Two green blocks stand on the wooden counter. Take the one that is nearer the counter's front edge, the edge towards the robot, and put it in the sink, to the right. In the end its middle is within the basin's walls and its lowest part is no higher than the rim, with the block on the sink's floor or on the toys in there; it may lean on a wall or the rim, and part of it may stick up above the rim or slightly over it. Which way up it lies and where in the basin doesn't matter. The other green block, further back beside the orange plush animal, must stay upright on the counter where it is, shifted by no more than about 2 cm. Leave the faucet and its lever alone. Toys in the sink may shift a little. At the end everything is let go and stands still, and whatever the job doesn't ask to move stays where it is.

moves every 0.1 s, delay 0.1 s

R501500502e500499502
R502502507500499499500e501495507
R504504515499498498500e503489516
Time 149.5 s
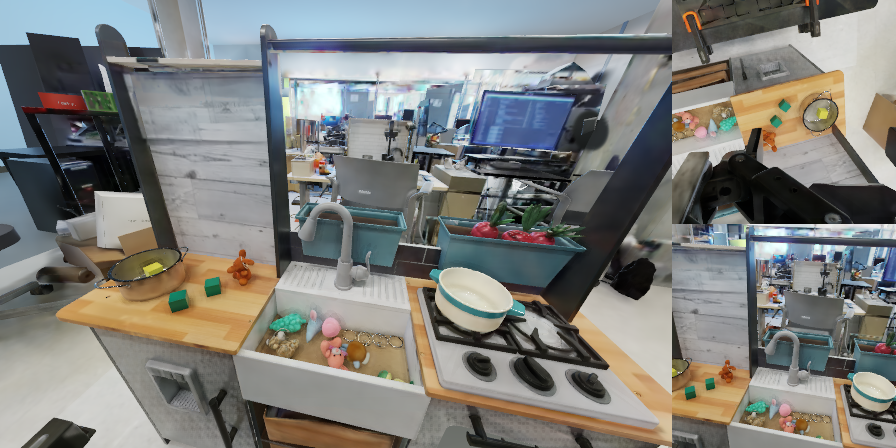C525 R425453264485597520407479531085e405394135

R507507526499496497500e506482528
R510510537499494496500e508475541
R513514548498493494500e511470555
R515519558497491493500e513468568
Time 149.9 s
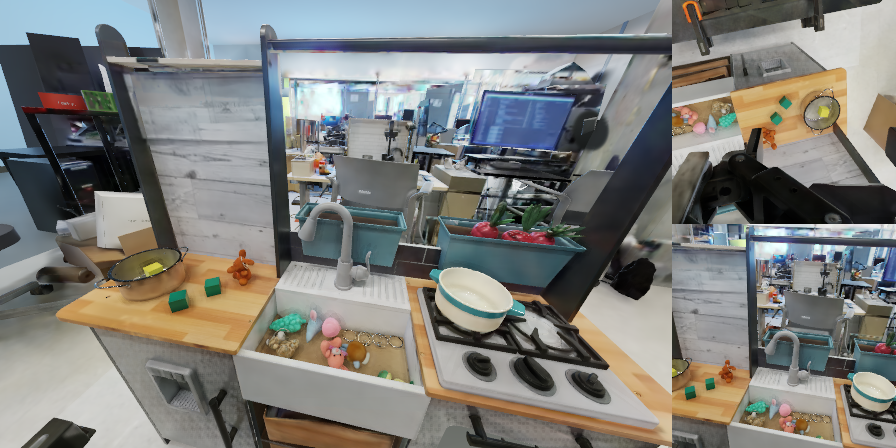C525 R427456269486597520406481528085e407391140

R515526566496489492500e514467580
R515534573495487492500e515470591
R514544578495486492500e516476601
R513554582495485492500e516483609
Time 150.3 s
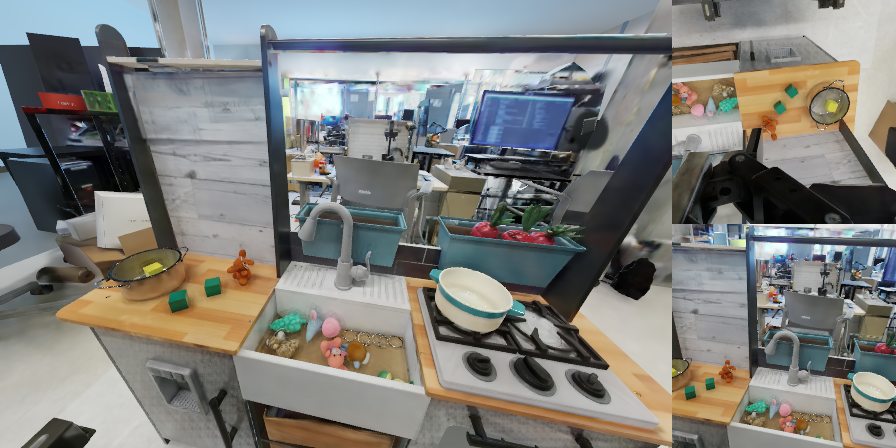C525 R430464285491598517403487519085e410383159

R510565584494484492500e516493614
R507575583494482492500e515503617
R504585582495481493500e513515618
R500594578495481494500e511526616
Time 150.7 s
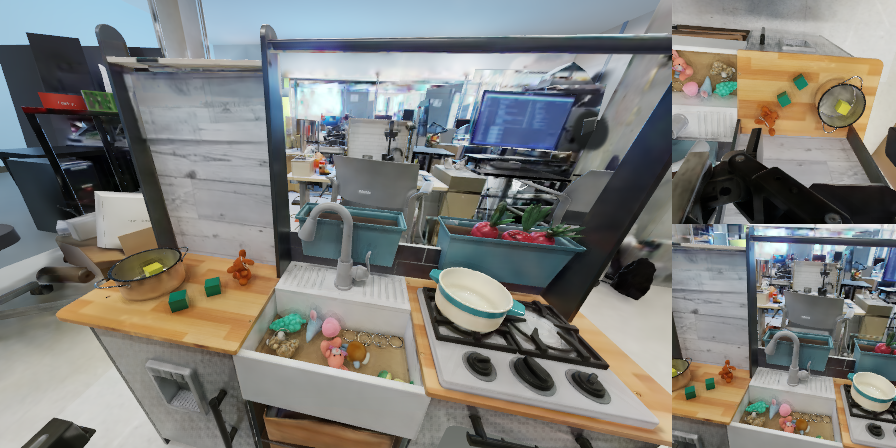C525 R432483306496599511400495505085e414380188

R497601572496481495500e510537612
R494606565496480495500e508547606
R491610556496480496500e506555598
R488611548497481496500e504561589
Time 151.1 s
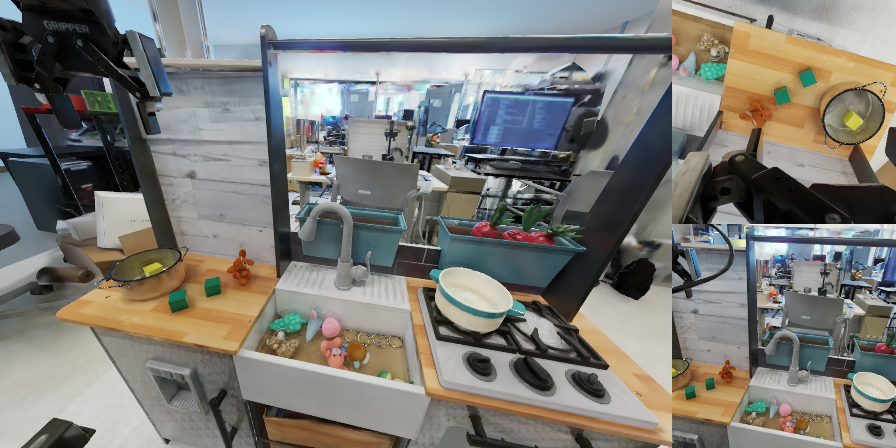C525 R431513323499600505401499486085e417389218

R486609540497482497500e502565580
R485605531498483498500e501566569
R485598524499484499500e500565559
R486589518499486499500e499562548
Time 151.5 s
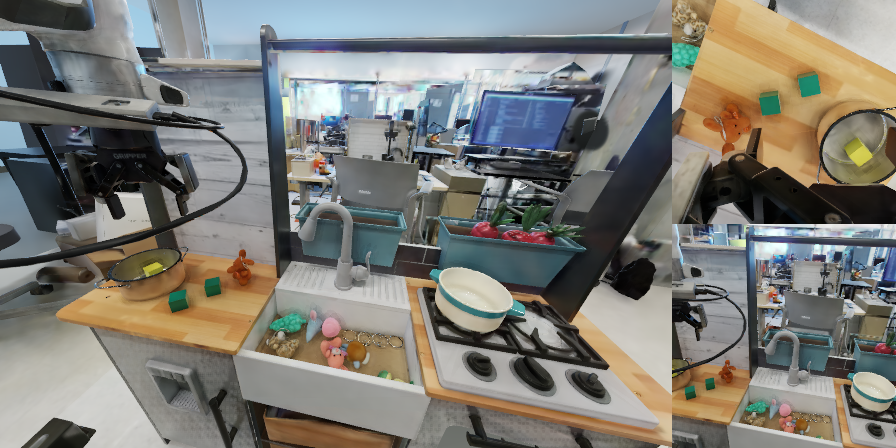C525 R426546331500600501405500469085e418406240

R487578514500488500500e499556539
R489564511500489500500e498549530
R492549510501491500500e499539522
R495531510501494500500e499527514
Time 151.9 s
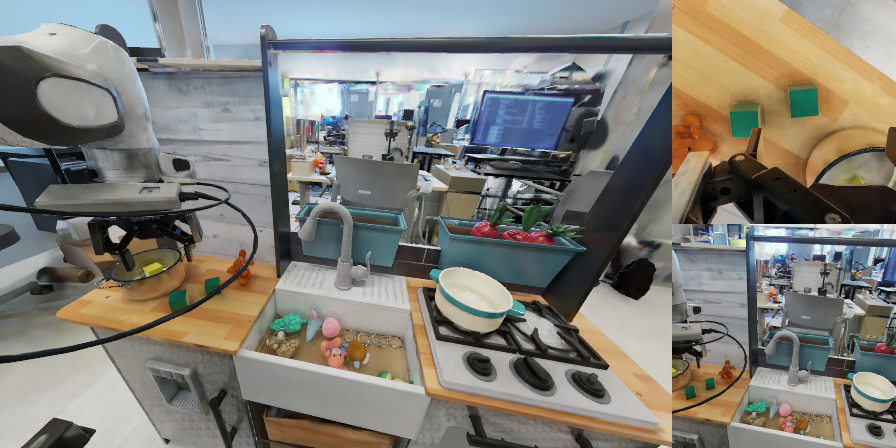C525 R421570331500600499409499459085e417421252

R497515510501496499500e500516508
R499504510501497499500
R500499509
R500498508
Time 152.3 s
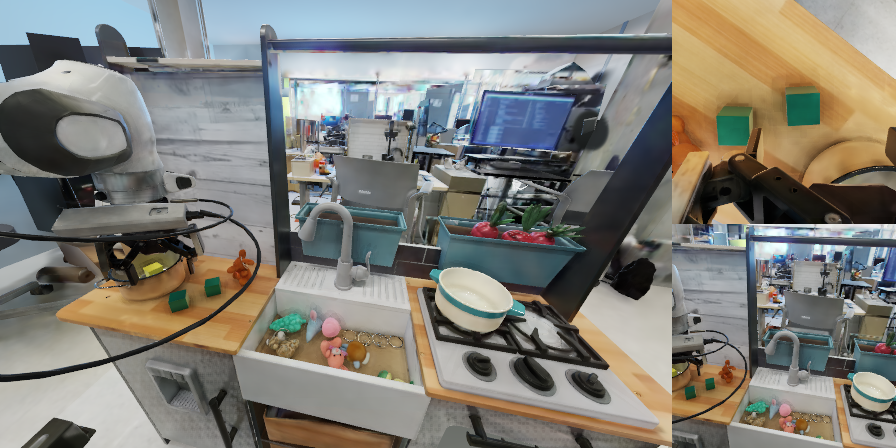C525 R420577332500600499411499455085e417426255

R500499506
R500499505
R500500503
hold
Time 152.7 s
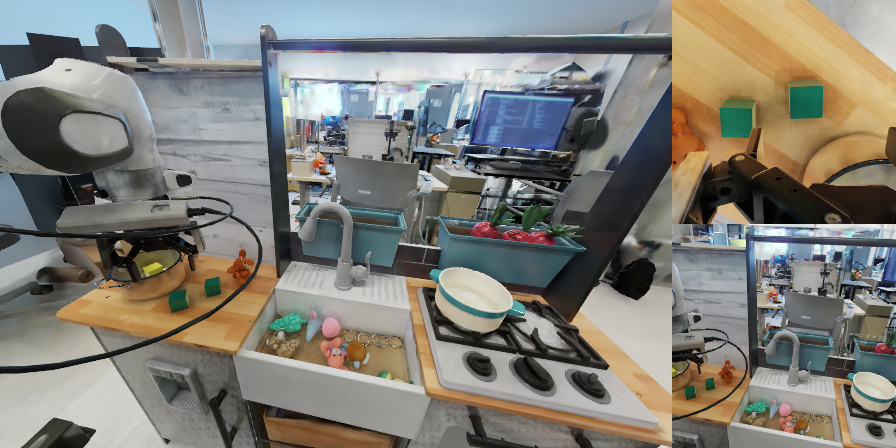C525 R420576333500600500411500454085e417427255

hold
hold
hold
hold
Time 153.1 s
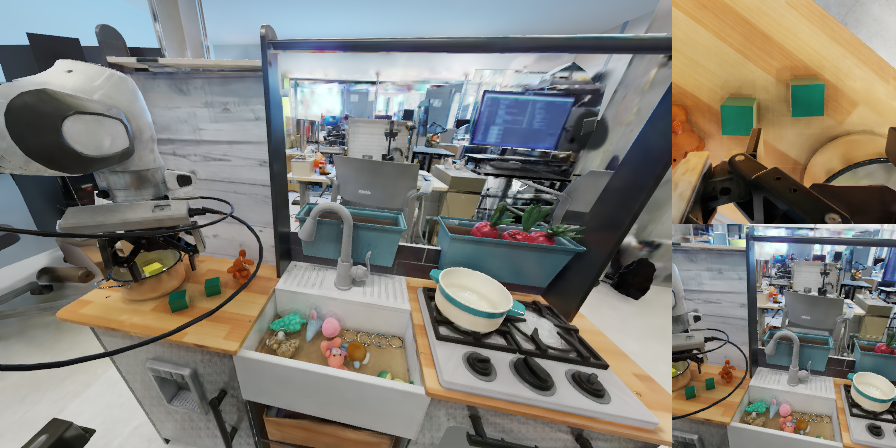C525 R420576334500600500411500454085e417427255

hold
R504504497500501500467
R508508494500501500467
R508515493500500500470
R507521494501500500479
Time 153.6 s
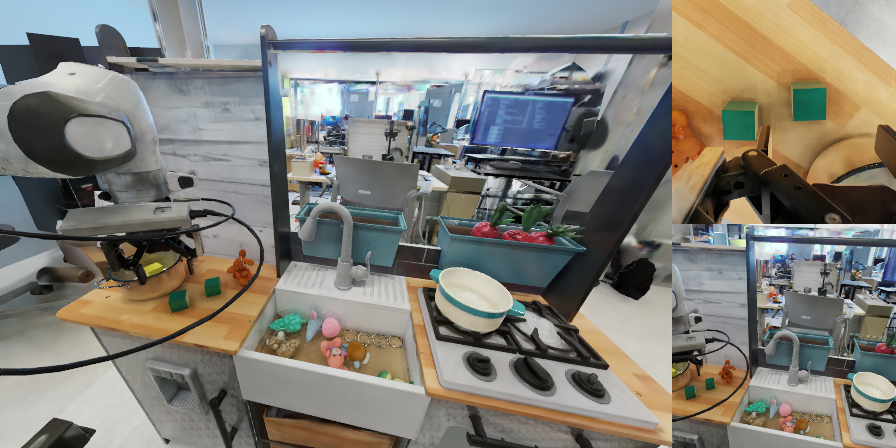C525 R421577333500600499411500455069e418428255

R504517497501499500488
R501517500
R500516503
R500515504
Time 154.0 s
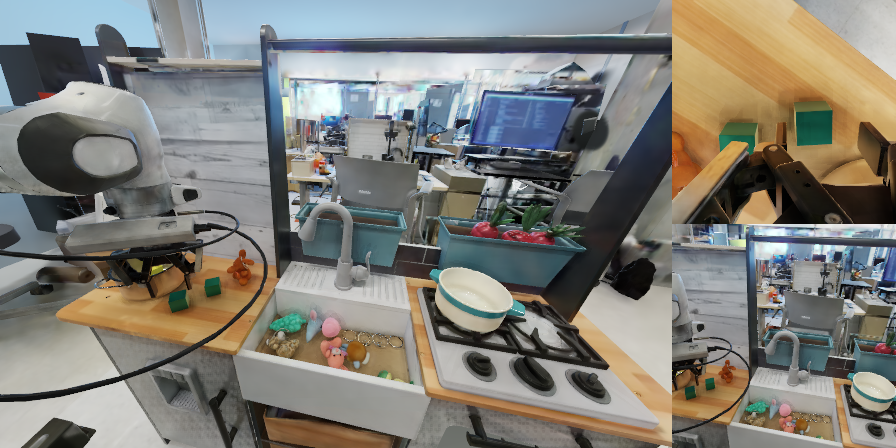C525 R423583331500600498411499455052e419431256

R501511505
R501510504
R501509504
R501510504
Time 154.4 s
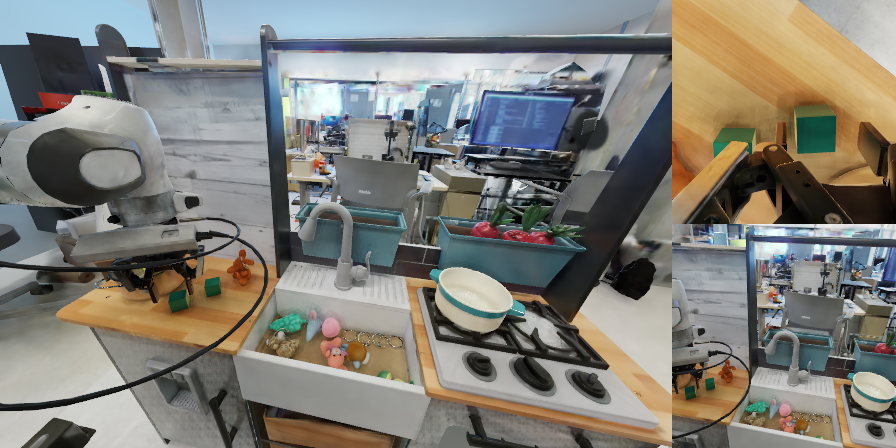C525 R422586331500600498411499455052e419433258

R501511504
R501511504
R501509504
R501506504
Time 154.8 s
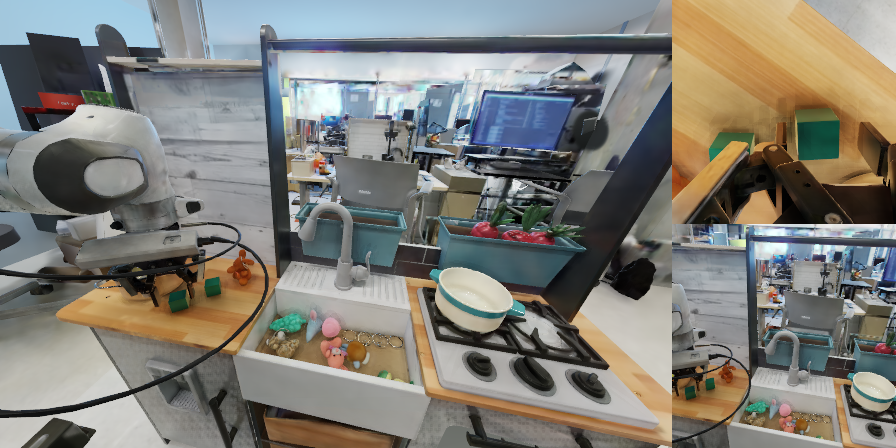C525 R422589331500600498411499455052e419435258

R501503504
R501501504
R501500503
R501500502502499500460
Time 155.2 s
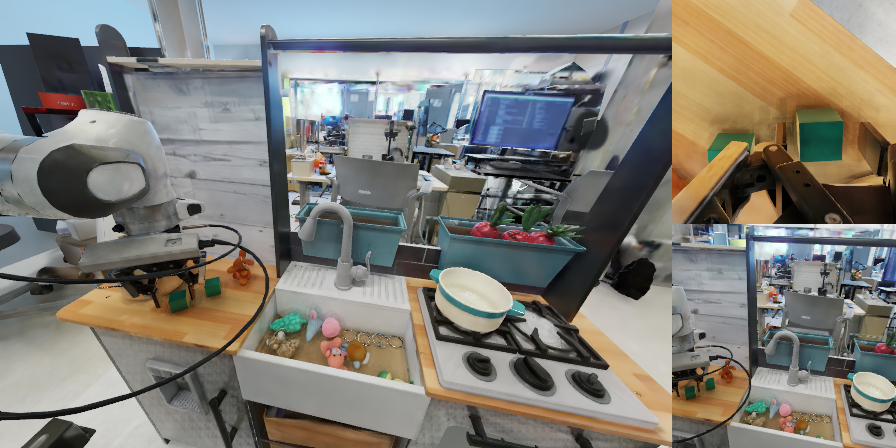C525 R422590332500600498411499455052e419437259

R501501500501499500460
R501501499501499500460
R501500498500499500460
R501500498500499500468
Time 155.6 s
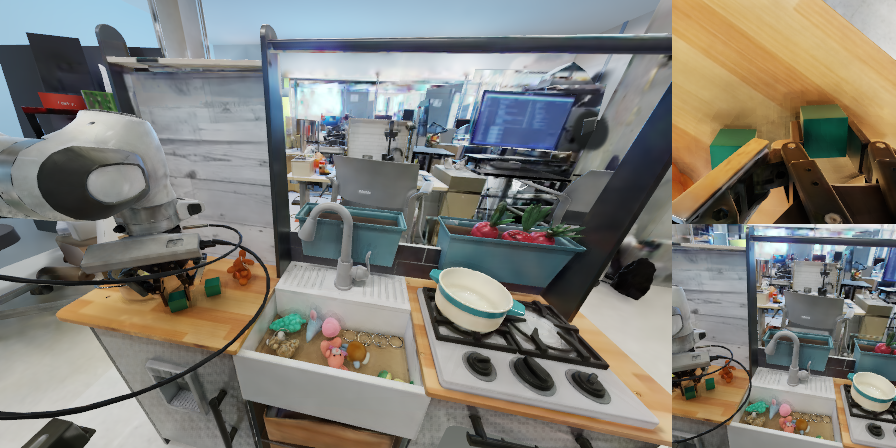C525 R423590332500600500411500455031e419437259

R501500498500500500471
R501500498500500500471
R501500498500500500471
R500500497
R500500497
R500500497
R500500497
R500500497
R500500497
R500500497
R500500497
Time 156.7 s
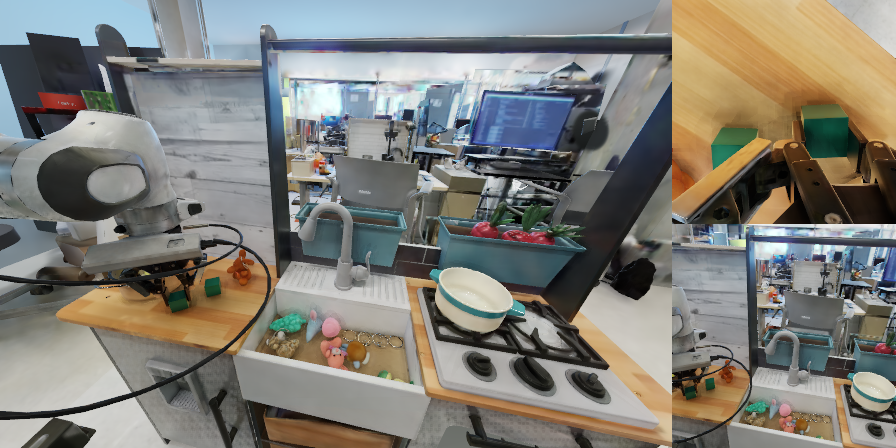C525 R423590332500600500411500454029e419437258

R500499497
R500499497
R500499497
R500500497
R502490496
R505481495
R519470491499504500490
R532459488499507500490
R542459485499510500490
R546463483499512501490
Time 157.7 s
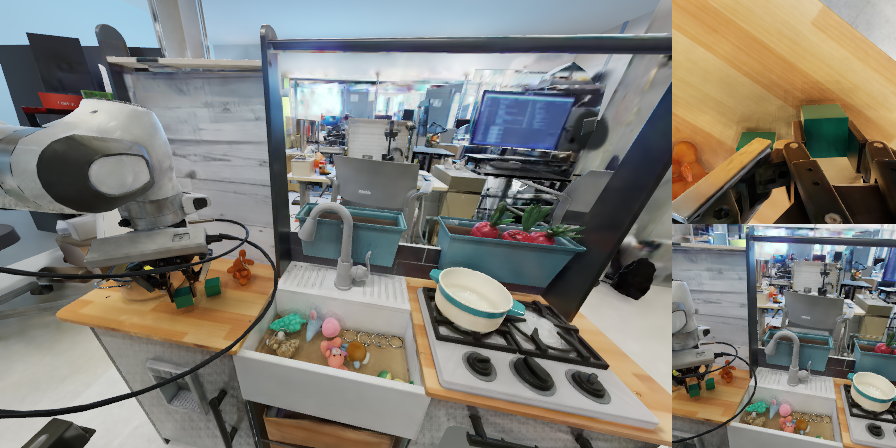C525 R429585332501600501410501457029e422433257

R544469481498512501490
R542476481498512501490
R541481481498513501490
R540484483498513502490
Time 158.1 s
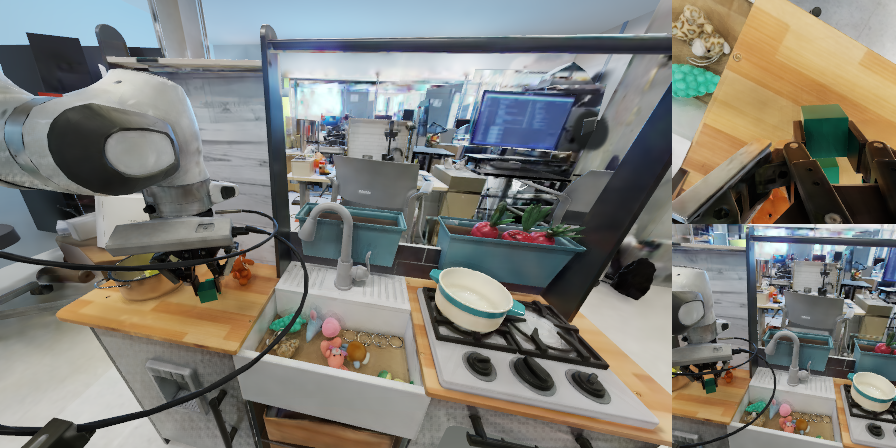C525 R444579328501600502405502468029e428427253

R540488484498514502490
R541491485498514502490
R541493486497514501490
R541497487497514501490
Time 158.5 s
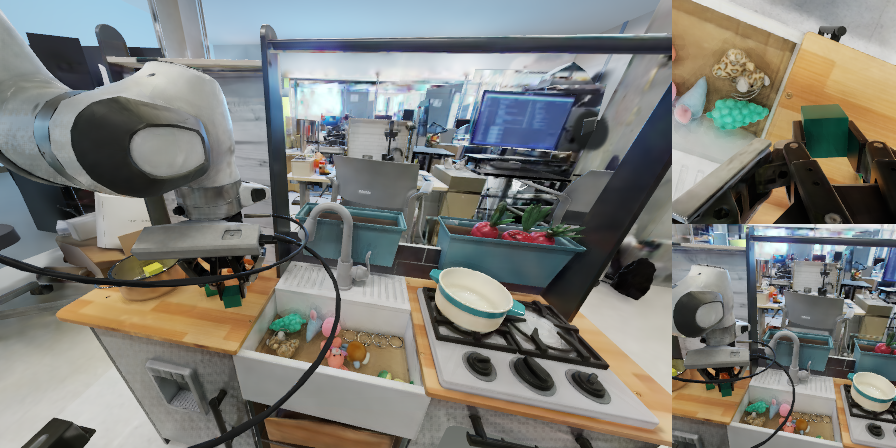C525 R458578324501600502402502481029e434426251

R540500489498514502490
R540504492498515502490
R539512495498515502490
R539519497498514502490
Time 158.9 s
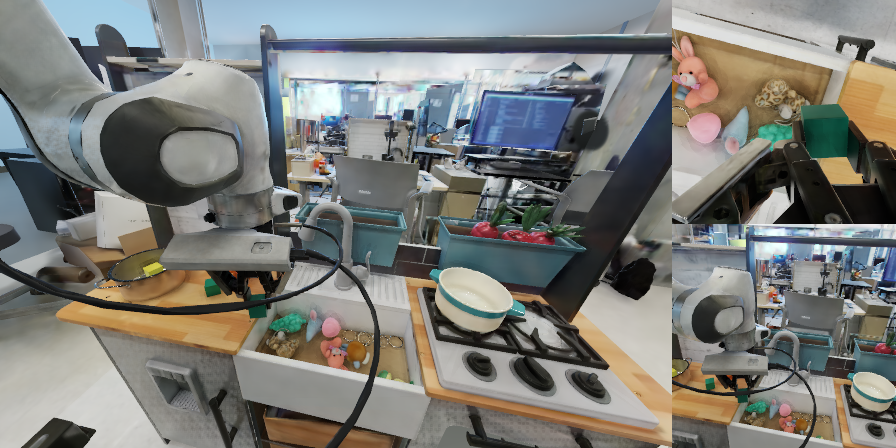C525 R472578319501600501400502493029e439427250

R537524499498514502490
R532532501498514502490
R528538503499513502490
R525541505499513502490
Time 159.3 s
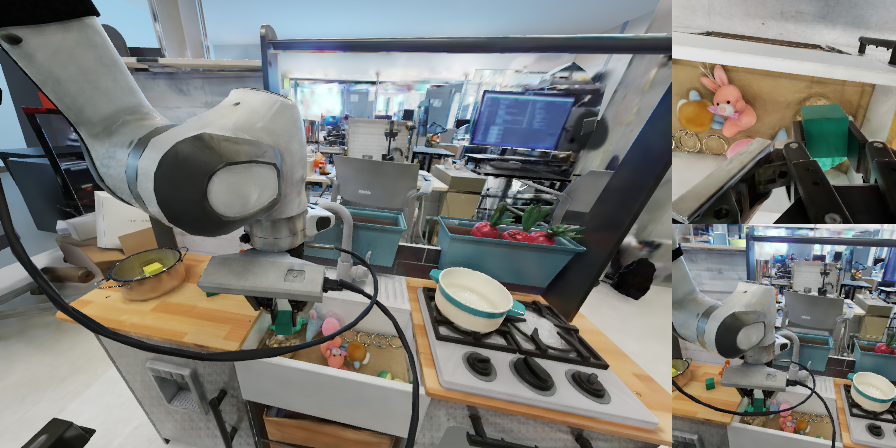C525 R484585315501600501400501505029e445433250

R518544507499510501490
R513543509499507501490
R508539511500505501490
R505533512500504500490
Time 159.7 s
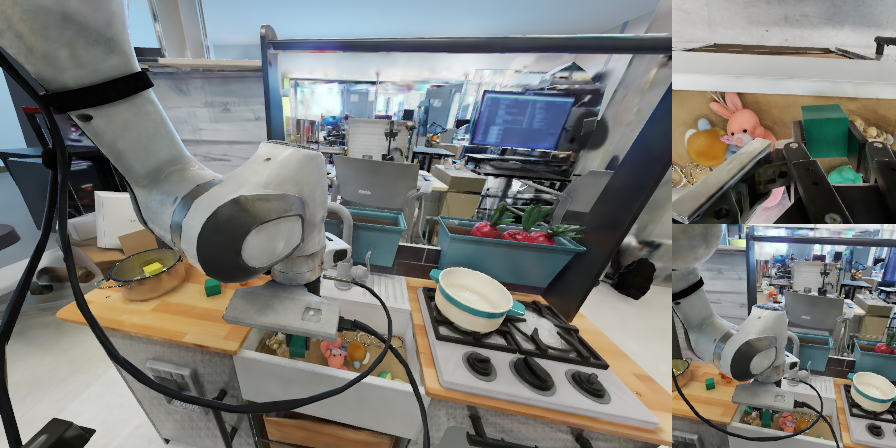C525 R489597313500600500401500512029e449444251

R504523513500503500490
R504518513501503500490
R504514512501503500490
R503512511501503500490
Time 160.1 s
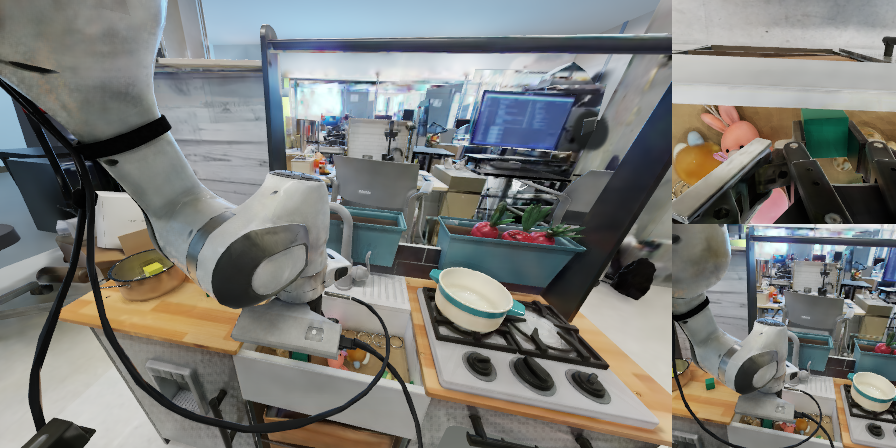C525 R490605314500600499401500512029e450451253

R502512510501503500490
R502511510501503500490
R502511510501503500490
R502511510501503500490
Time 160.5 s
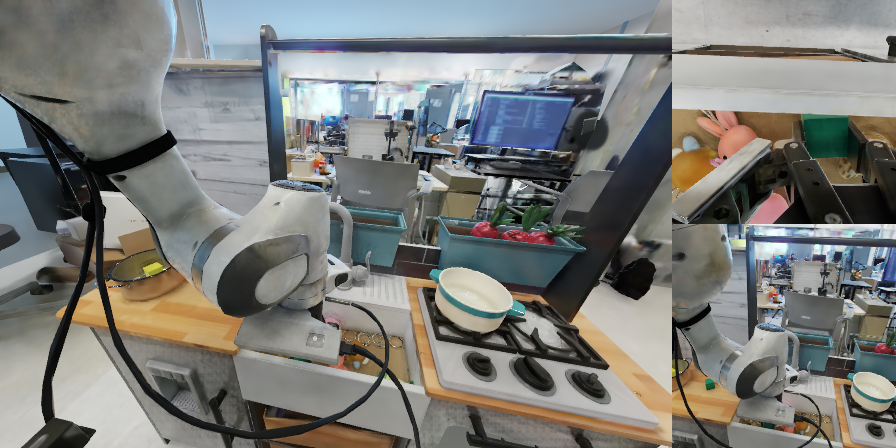C525 R490608314500600499401500512029e450455253

R502509509501503500490
R502506509501503500490
R501503509501503500490
R501501509501503501490
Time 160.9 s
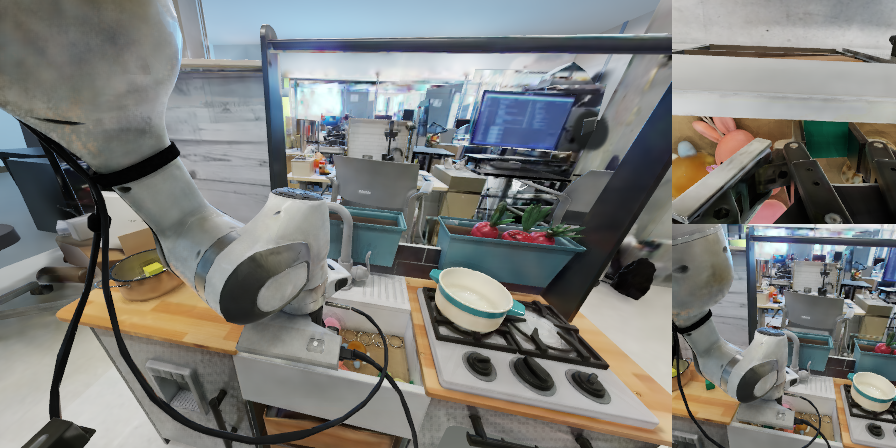C525 R490610314500600499401500512029e450457253

R501501508500503501490
R500501507
R499501504
R498501501
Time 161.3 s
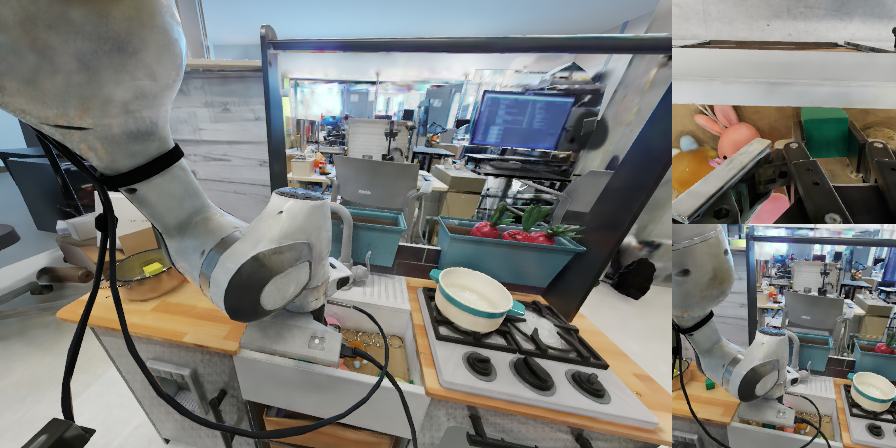C525 R491610316501600501401501514029e450458253

R497500500
R498499500
R498499499
R498499499
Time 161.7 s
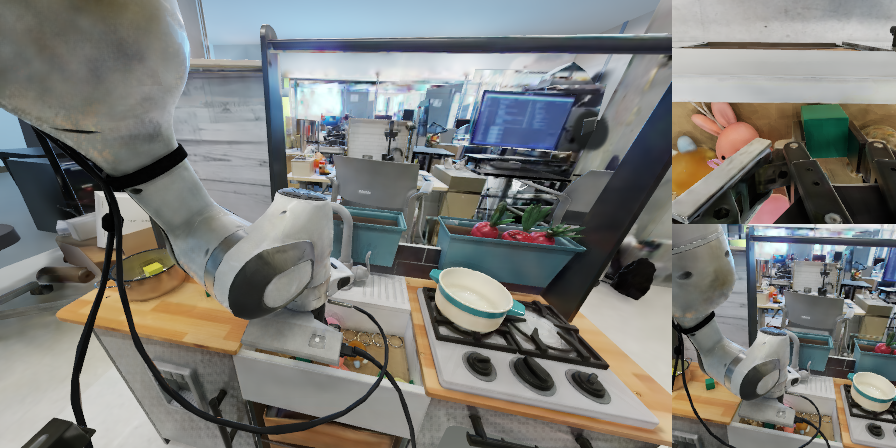C525 R491611317500600500401500515029e450459253

hold
hold
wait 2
R500499499500500499516
R500499499500500499516
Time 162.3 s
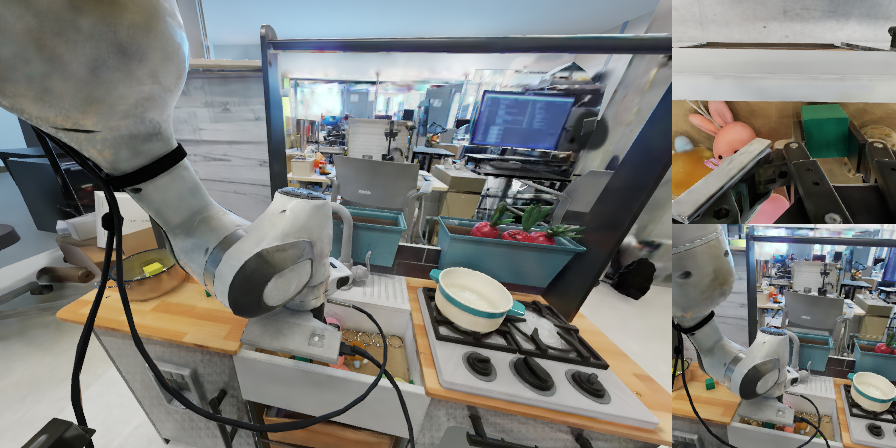C525 R490611317499600500401500514029e450459253

R500499499500500499516
R501499498500500499510
R501499498
R502499498
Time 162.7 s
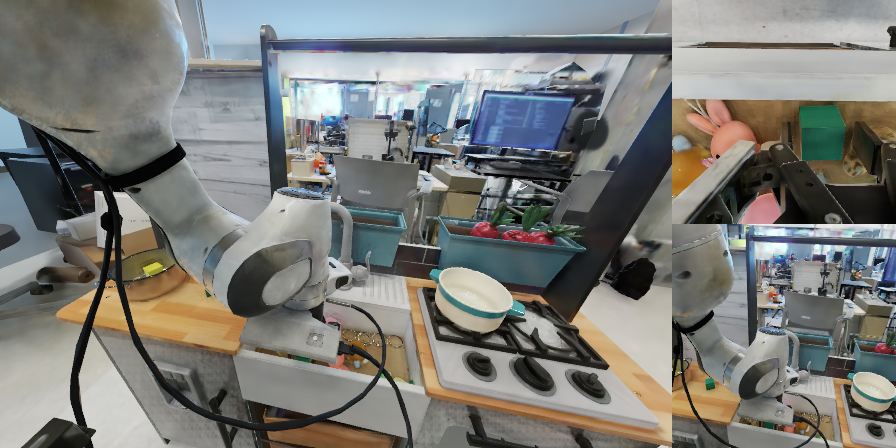C525 R490611317499600500401500515045e450459253

R502499498
R501499498
hold
hold
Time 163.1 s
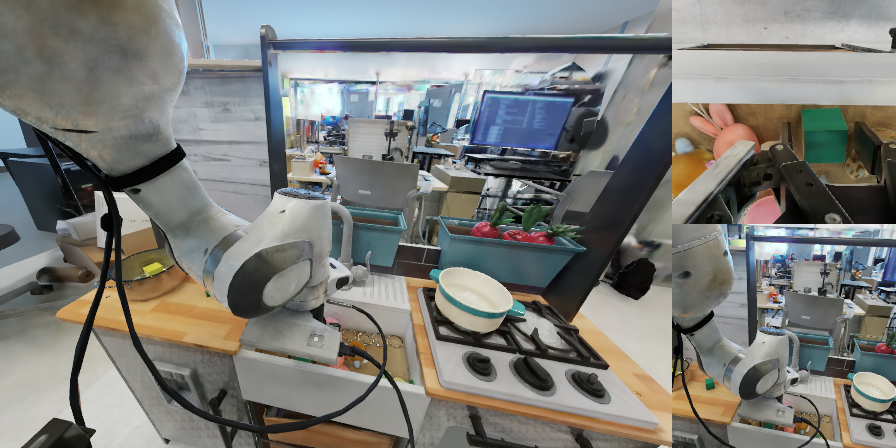C525 R490611316500600499401500515045e449459253

hold
hold
R500488500
R500478500
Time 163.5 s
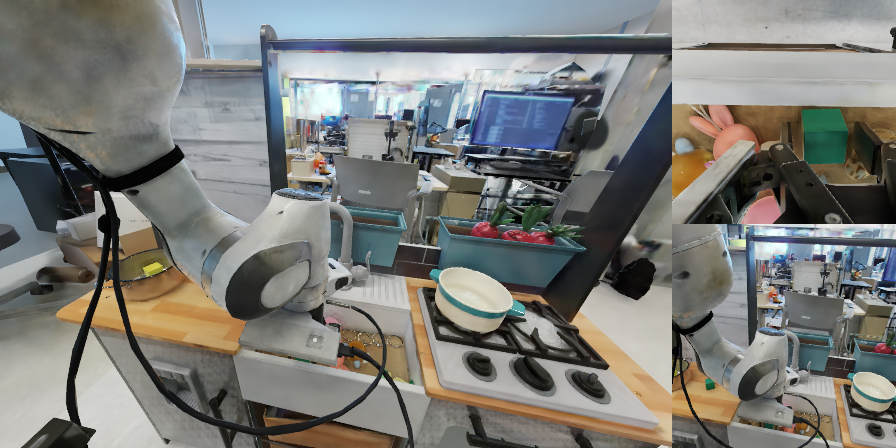C525 R490611316500600500401500514045e449458253

R500458500
R499443499
R498430498500500501539
R496423495499500502539
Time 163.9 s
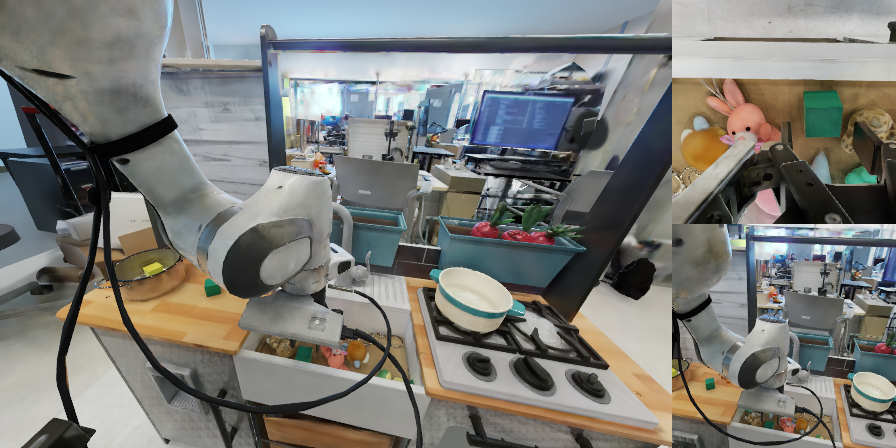C525 R492601318502600501401501515046e449450253

R494429491498500502537
R493438489497500503529
R492460489497499502520
R492479490497499502512
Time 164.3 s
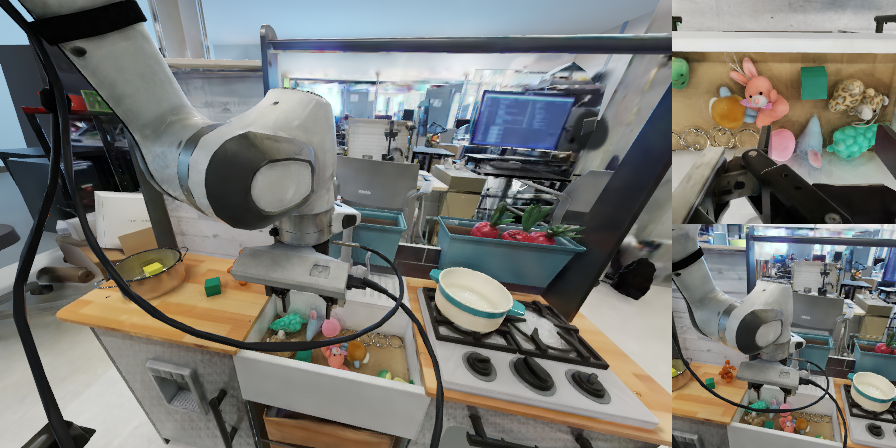C525 R492581319502600502401501515077e447434250

R494494491497499502500
R495501493497499502500
R497502496
R499500498
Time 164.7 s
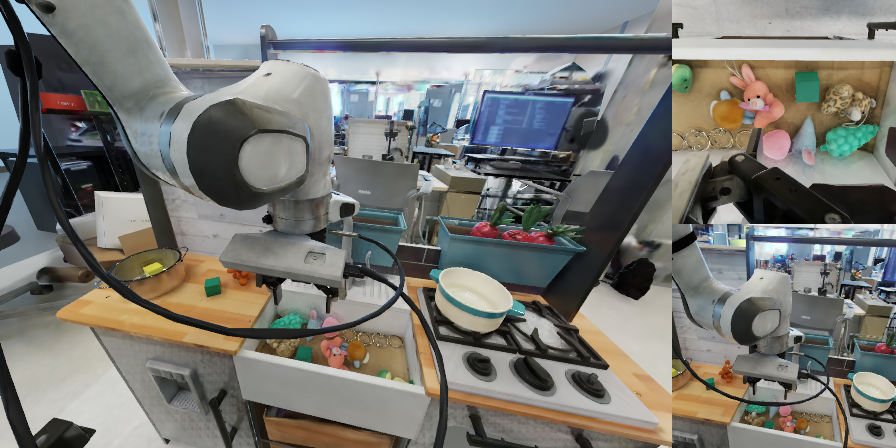C525 R491577317501600501401501515085e446430248

hold
R501499501
R502499503
R502499503
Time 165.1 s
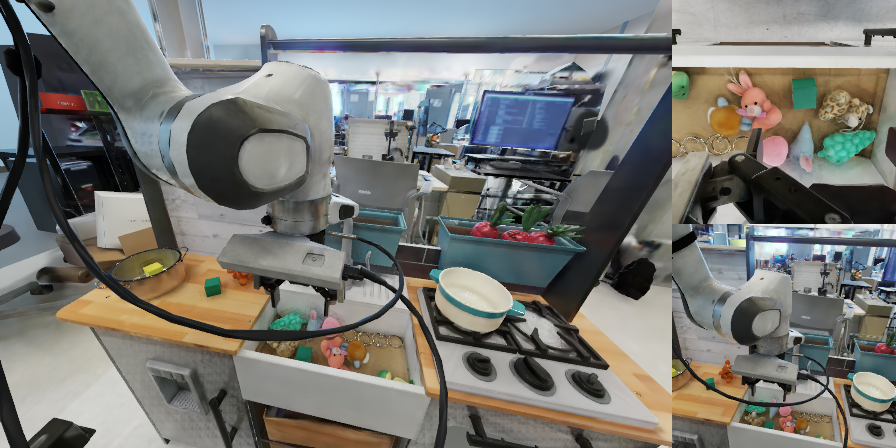C525 R490578316500600500401500515085e446430248

R502499503
R502500502
R501501501
R501502500
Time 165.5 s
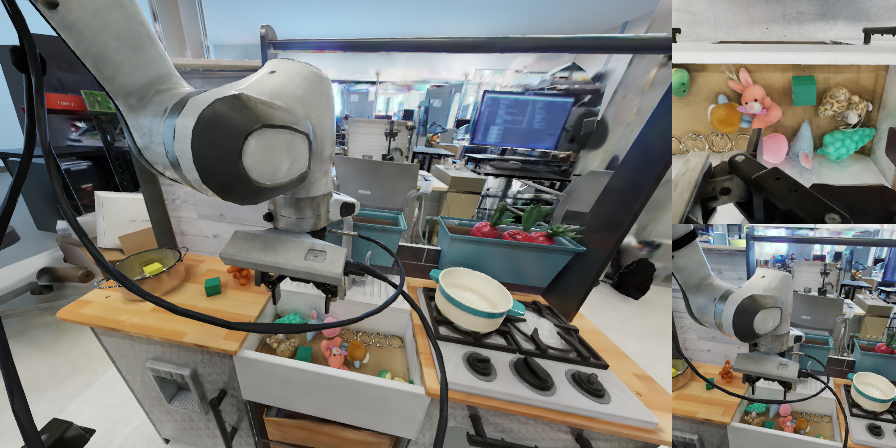C525 R490577316500600500401500515085e446430248

R501502500
R501502500
R501502500
R501502500
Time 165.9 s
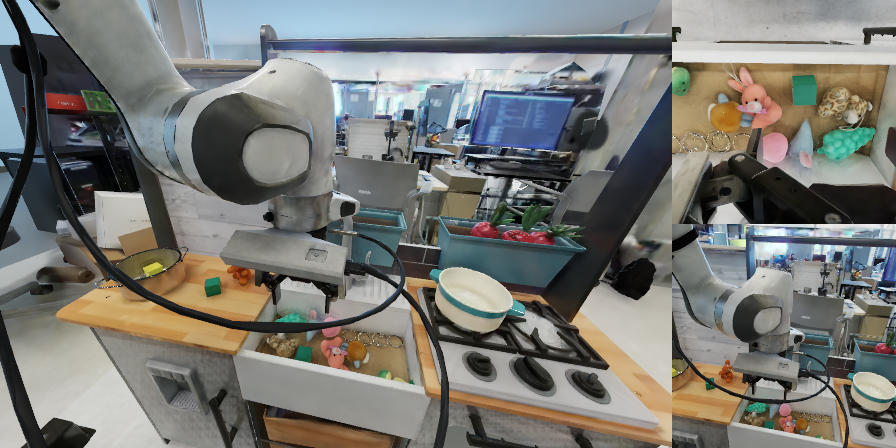C525 R490577316500600499401500515085e446430248

R501502500
R501502500
R500502500
hold
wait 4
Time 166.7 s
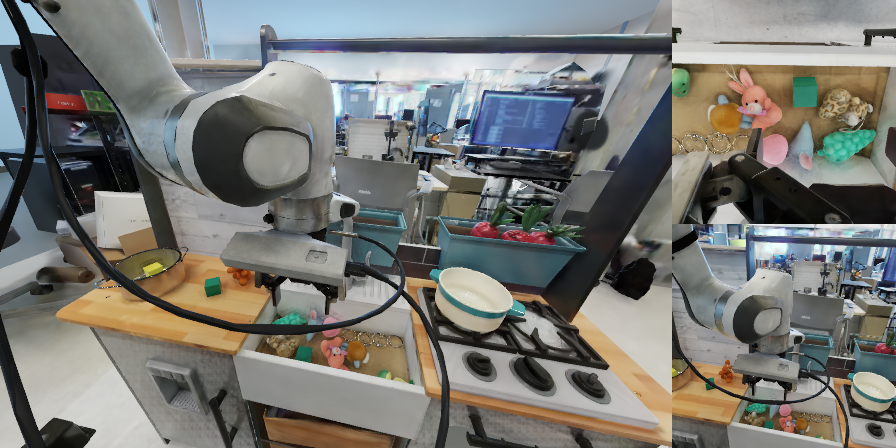C525 R490577316500600499401500514085e446430248

hold
hold
hold
hold
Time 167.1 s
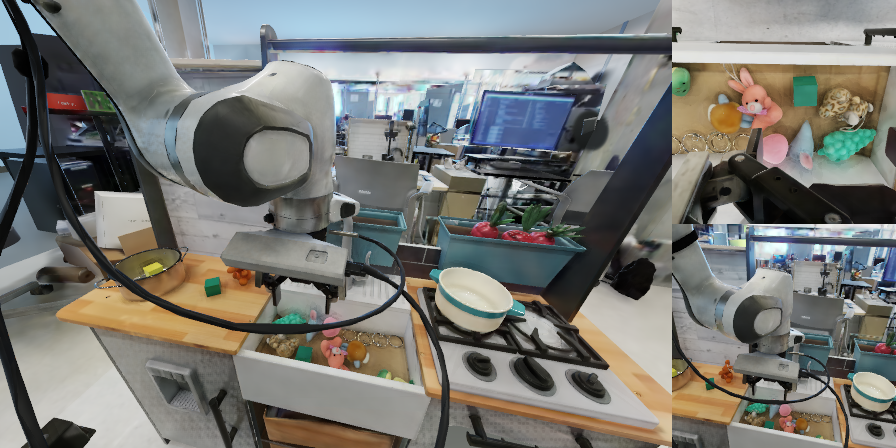C525 R490577316500600499401500514085e446430248

hold
hold
hold
hold
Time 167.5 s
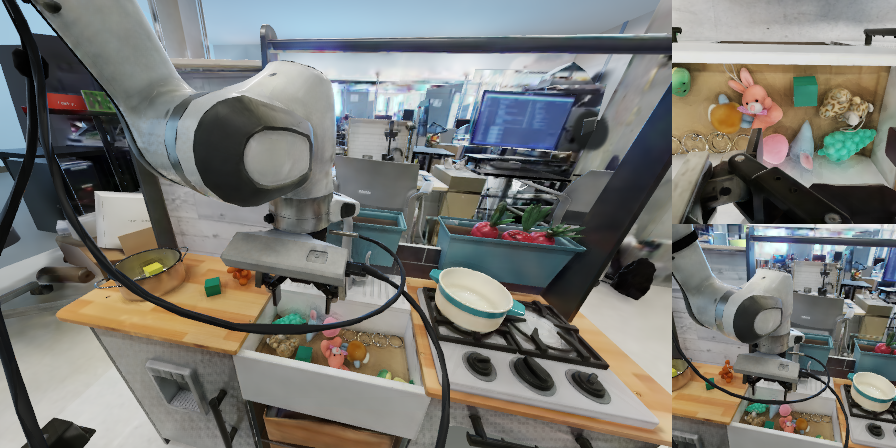C525 R490577316500600499401500514085e446430248

hold
hold
hold
hold
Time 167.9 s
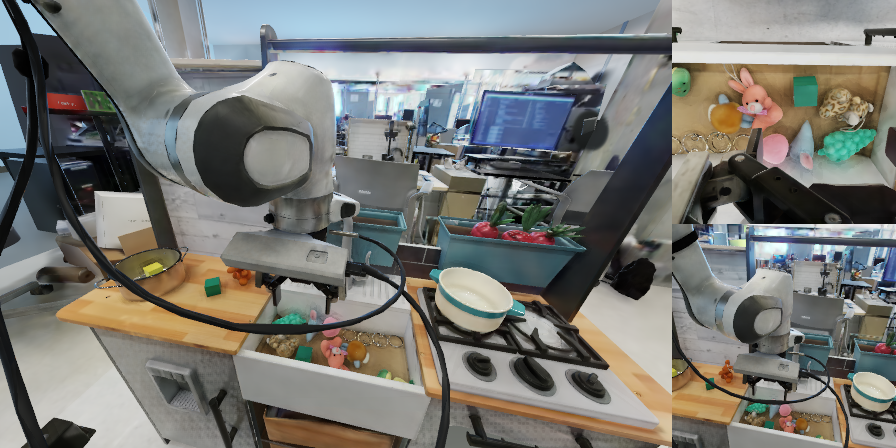C525 R490577316500600499401500514085e446430248

done
